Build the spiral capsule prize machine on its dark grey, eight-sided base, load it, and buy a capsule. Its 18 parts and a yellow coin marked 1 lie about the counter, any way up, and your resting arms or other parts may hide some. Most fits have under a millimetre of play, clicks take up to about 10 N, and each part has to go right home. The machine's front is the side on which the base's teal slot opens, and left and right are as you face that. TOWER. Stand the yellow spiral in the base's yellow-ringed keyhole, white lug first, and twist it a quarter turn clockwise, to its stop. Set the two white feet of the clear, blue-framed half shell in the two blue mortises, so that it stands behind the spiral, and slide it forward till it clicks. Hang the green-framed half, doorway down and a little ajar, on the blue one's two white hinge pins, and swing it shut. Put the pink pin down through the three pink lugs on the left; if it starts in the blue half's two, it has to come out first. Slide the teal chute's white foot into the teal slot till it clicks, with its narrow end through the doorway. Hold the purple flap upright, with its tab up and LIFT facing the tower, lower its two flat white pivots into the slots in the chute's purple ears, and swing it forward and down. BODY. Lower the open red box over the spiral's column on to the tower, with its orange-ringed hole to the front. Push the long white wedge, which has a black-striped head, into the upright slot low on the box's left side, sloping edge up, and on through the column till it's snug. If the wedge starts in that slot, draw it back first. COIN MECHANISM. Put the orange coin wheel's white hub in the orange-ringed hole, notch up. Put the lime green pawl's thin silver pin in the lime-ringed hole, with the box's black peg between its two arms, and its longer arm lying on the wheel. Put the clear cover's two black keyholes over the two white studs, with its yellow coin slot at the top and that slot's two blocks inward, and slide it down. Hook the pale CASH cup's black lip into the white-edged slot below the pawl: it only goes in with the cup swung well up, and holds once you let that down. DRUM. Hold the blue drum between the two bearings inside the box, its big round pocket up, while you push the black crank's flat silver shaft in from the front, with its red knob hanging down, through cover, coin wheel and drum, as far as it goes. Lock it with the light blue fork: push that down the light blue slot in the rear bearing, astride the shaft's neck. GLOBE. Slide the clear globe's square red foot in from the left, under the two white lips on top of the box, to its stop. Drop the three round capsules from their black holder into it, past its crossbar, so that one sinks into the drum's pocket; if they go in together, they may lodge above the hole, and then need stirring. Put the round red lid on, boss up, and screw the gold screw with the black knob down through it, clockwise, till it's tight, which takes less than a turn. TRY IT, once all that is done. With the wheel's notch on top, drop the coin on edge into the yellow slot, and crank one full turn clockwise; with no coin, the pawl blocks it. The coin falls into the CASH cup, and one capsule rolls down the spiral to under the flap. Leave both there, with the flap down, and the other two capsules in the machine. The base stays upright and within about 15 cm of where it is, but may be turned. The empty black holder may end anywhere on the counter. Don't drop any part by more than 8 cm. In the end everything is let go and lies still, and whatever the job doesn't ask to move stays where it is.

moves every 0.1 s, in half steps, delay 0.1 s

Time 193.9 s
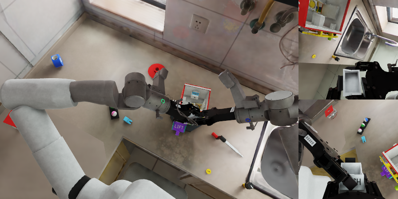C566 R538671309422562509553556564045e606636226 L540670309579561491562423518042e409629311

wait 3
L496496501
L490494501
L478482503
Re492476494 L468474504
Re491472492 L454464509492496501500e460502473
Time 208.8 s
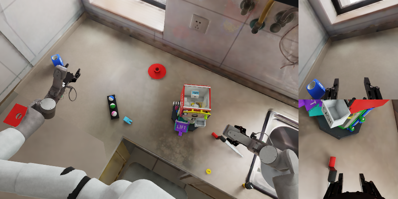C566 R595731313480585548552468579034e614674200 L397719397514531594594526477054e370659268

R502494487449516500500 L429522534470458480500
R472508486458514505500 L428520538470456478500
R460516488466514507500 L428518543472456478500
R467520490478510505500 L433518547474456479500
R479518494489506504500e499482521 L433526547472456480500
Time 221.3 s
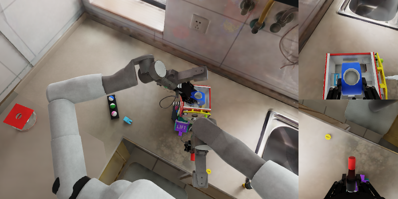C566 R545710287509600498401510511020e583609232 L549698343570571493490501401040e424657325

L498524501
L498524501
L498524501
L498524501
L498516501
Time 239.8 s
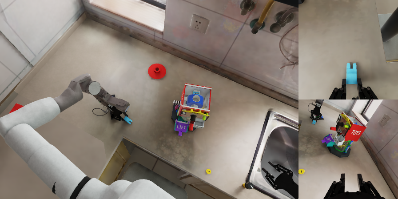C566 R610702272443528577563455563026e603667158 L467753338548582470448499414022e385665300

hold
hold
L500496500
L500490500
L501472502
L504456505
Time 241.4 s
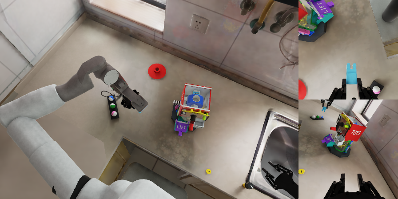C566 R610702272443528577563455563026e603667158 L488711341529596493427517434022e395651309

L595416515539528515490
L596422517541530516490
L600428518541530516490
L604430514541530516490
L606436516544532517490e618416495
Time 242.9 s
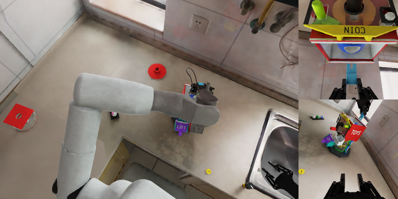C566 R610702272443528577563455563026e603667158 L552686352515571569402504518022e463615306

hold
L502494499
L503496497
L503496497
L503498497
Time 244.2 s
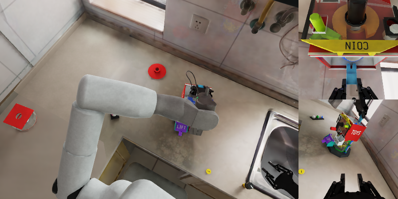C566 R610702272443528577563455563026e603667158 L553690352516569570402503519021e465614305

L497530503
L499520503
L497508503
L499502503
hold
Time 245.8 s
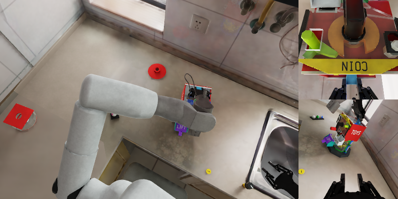C566 R610702272443528577563455563026e603667158 L552695352515569571402503518021e466616306

L499506498
L499506498
L499506498
L501508497
L499510498
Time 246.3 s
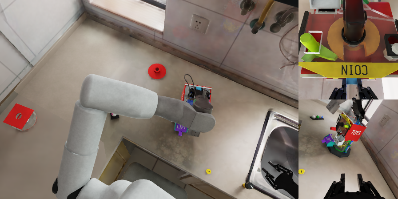C566 R610702272443528577563455563026e603667158 L552696352516569571402503518021e466616306

L499510498
L499512496
L499514496
L499518496
L498518494
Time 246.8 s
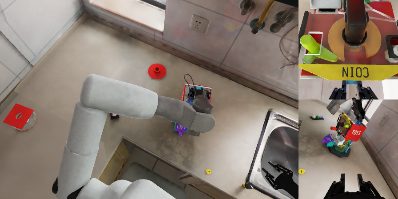C566 R610702272443528577563455563026e603667158 L552696353516568571402504518021e466616306

L498520494
L500500500500500500490
hold
hold
hold
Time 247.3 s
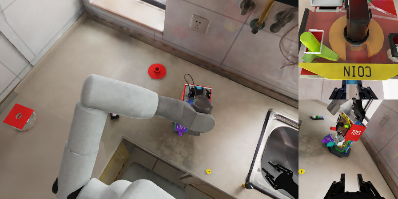C566 R610702272443528577563455563026e603667158 L553696353516568572402504518021e467616306

hold
L499502496
L498500494499500503490
L498500492
L498498494497500503490
L498500492
L498502494
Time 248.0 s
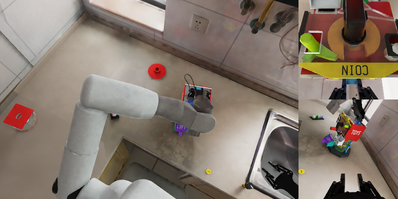C566 R610702272443528577563455563026e603667158 L552696352515569571402503518021e467616306

L498502494
L500502500
L500504500
hold
L500504500
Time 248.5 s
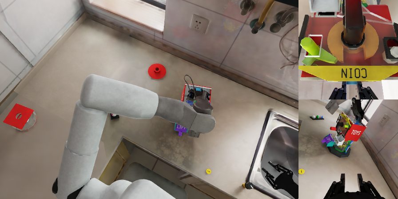C566 R610702272443528577563455563026e603667158 L552697351515569571402503518021e467616306

L500506500
L500506500
L500508500
L500508500
L500508500
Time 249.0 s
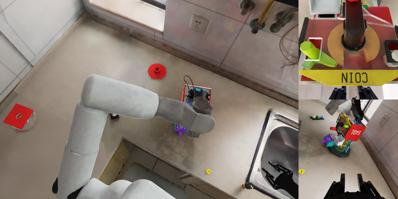C566 R610702272443528577563455563026e603667158 L552698351515569570402503518021e467617306

L500506500
L500506500
L500506500
L502508499
L502506499
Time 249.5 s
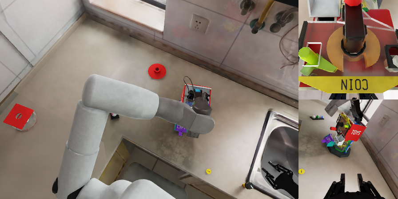C566 R610702272443528577563455563026e603667158 L552699351515569570402503518021e467617306

L501506502
L501506502
L502506499
L502504499
hold
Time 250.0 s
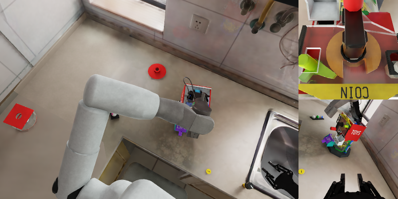C566 R610702272443528577563455563026e603667158 L552701352515569570402503518021e468618307

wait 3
L500504500
L499506498
L499508498
L497510497
L496512495
L496512493
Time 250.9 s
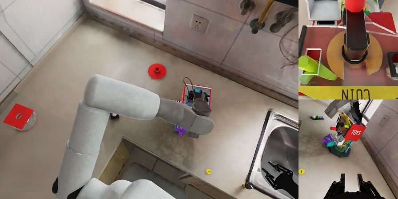C566 R610702272443528577563455563026e603667158 L552701352515569571402503518021e468618307

L496512495
L496512495
L496512495
L496512495
L496512495
L496512495
L496512495
L496512495
L499506496
L500502500500500500490
L500502500500500500514
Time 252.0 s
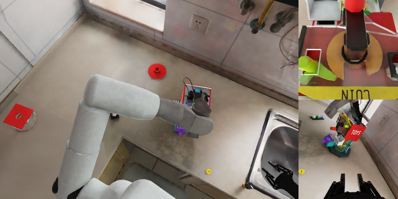C566 R610702272443528577563455563026e603667158 L552701352515568571402503518021e468618307

L499502498500500500506
hold
hold
hold
hold
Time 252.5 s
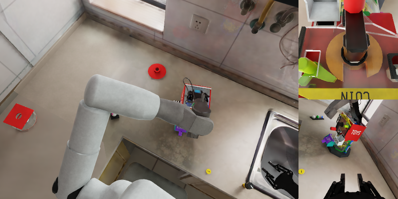C566 R610702272443528577563455563026e603667158 L552701352515568571402503518027e468618306

hold
L499494498
L499488496
L499472490
L498458486
L498448486
L498444486
L508428485483506487522
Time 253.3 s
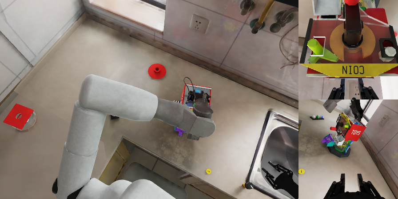C566 R610702272443528577563455563026e603667158 L551693348515569571402503518027e462615306

L517410482466514473522
L501414497460510461515
L482432504457508457500
L457456516458502455500
L445466524459496452500
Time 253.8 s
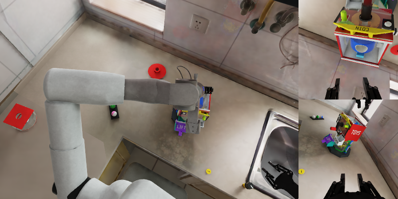C566 R610702272443528577563455563026e603667158 L551678345541580545409535521048e441616310

L421478534462488454500
L407478545464484453500
L395488553469478457500
L391494559473474463500e377602477
L388506556477472470500e393600470
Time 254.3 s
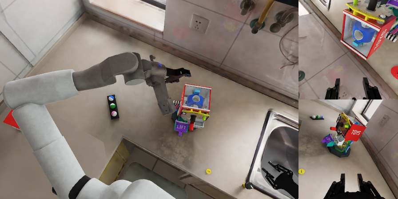C566 R610702272443528577563455563026e603667158 L530672354567569528430571495048e407633312

L386510556481470475500
L385512553483470480500
L384510551484472484500
L382514545486472488500
L382512543488472489500
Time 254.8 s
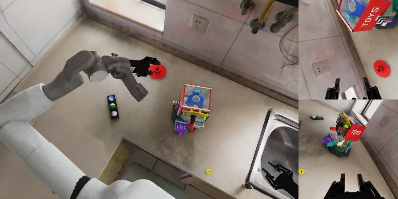C566 R610702272443528577563455563026e603667158 L499675368572560536450580466048e385653299

L380512537489472493500
L377512536488472496500
L378512532489474497500
L375510530489474499500
L375512524490474501500
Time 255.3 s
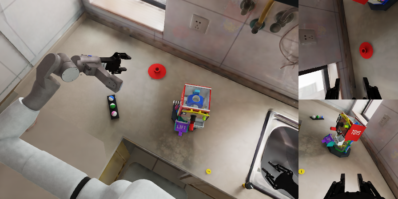C566 R610702272443528577563455563026e603667158 L473679374565562543461577449048e377663287

L374512520490474501500e479508448
L375516516489476504500e479498450
L366526510485478507500
L367528506485478507500
L372522502487480506500
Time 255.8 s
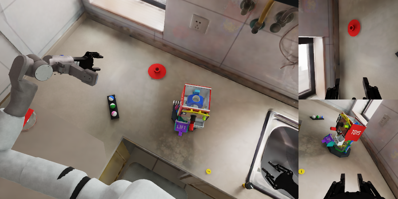C566 R610702272443528577563455563026e603667158 L443683377554569548469569435048e372667276

L373522497488482508500
L372524494486482509500e490478463
L374526487485484511500e491468465
L370532484483484514500
L375534478483486512500
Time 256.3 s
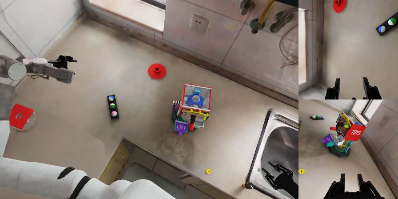C566 R610702272443528577563455563026e603667158 L410690375541580545474557422048e370663268

L374532476485486511500
L377534471483488512500e496446476
L377538465482490514500
L376542463480492517500
L379542460480492515500
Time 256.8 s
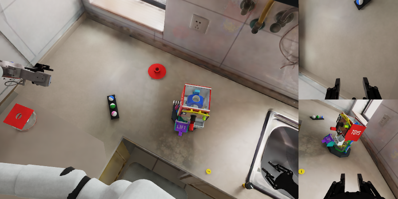C566 R610702272443528577563455563026e603667158 L381699368529589535474543413048e370655265

L382546454478494518500
L383548450478496518500
L388552446477498518500
L390554446477498518500
L402562444475502519500
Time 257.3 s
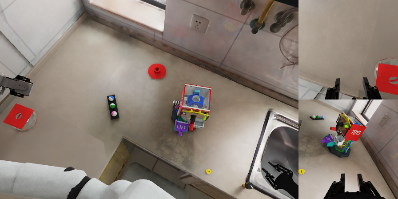C566 R610702272443528577563455563026e603667158 L357710357517596521471525408048e371646267

L405568441475504521500e512480532
L428566446479504519500e511478528
L441564448479504519500
L467546463483504514500
L484532478490502508500
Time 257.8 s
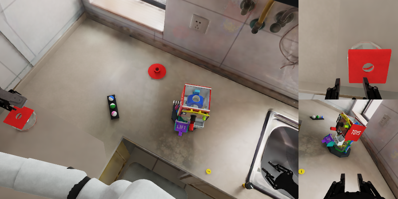C566 R610702272443528577563455563026e603667158 L339726345501600502464502407048e374643273

L492514490e508486510
L494504496e507484508
L492498494
L493496498
L496496499
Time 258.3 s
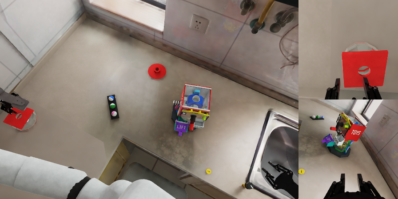C566 R610702272443528577563455563026e603667158 L339728344500600500464500407048e374642275

L496496499
L496498499
hold
hold
hold
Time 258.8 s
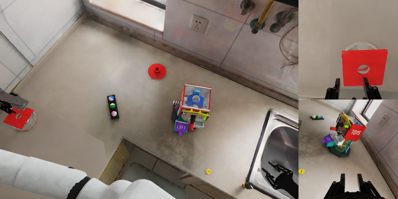C566 R610702272443528577563455563026e603667158 L338728344500600500464500407048e374642275

hold
L499520498
L499538498
L503546497
L504544499
L502540499
L501536497
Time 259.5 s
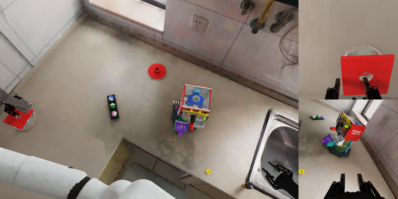C566 R610702272443528577563455563026e603667158 L338737344500600500464500407048e374644276

L499520498e504500511
L499508498
hold
hold
hold
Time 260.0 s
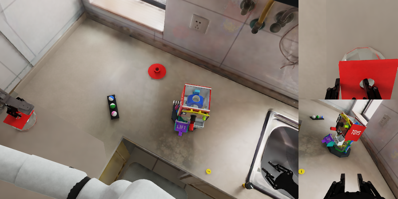C566 R610702272443528577563455563026e603667158 L338740343499600499464499407048e375644278

L501500502500500500460
L501500502500500500460
L500500500500500500460
L500500500500500500460
L500500500500500500460
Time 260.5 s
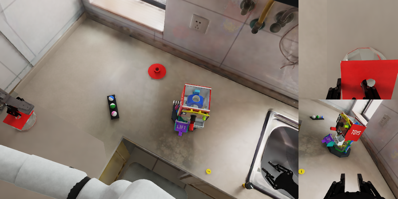C566 R610702272443528577563455563026e603667158 L338740343499600500464500407041e375644278

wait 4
L500494500
L500488500
L500470500
L498456501
L502442506503500495490
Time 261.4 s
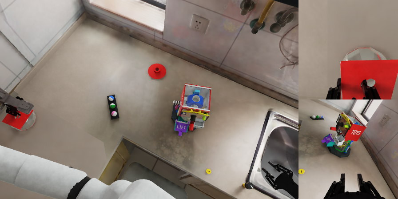C566 R610702272443528577563455563026e603667158 L339737343500600499464499407041e375643277

L511434507503500491490
L543426515509498476490
L576426521512498465490e510468499
L595436521510498461490e513462500
L595446509503498465490
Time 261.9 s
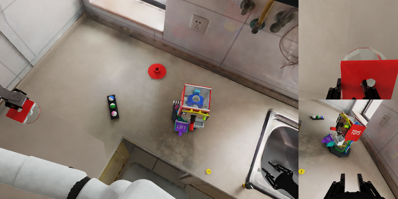C566 R610702272443528577563455563026e603667158 L354719347525597506467515407041e376638275

L603454506503498465490
L611456510505498465490
L613458505503500465490e511468490
L612460501500500466490
L611462499498498467490
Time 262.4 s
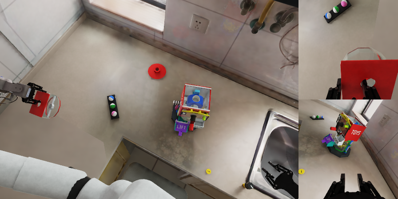C566 R610702272443528577563455563026e603667158 L383708349555583509475527407041e377632272

L613464499498498467490
L615462498497500465490
L618458499499500465490
L619460497497500465490
L619458497495500466490
